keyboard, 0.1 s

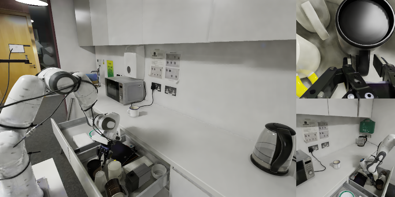R -305 725 802, -24 86 -46, -89 0 46, 42. Camera 580, 1 31 95, 100 -2 0

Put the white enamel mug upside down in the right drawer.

> d1 r25 w3 l1
